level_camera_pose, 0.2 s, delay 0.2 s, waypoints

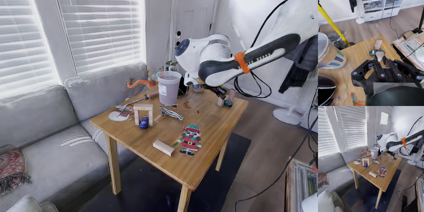R 300 375 700, 64 71 30, 43 0 -90, 24. Camera 433, 0 53 85, 100 -1 0
R575594425564571530543500410024

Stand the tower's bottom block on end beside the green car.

R575592425564571530543500410000
